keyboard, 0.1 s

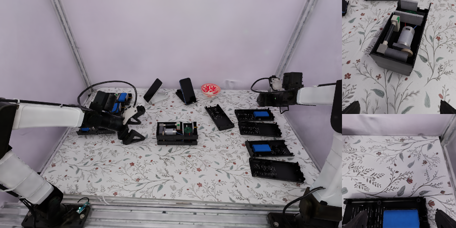R 469 535 689, 1 65 76, 100 0 -1, 81. L -138 538 498, 74 63 25, 30 2 -95, 93. Camera 643, -1 67 74, 100 1 0

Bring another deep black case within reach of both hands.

R> f1 x1 L> a10 r1 w4 q3
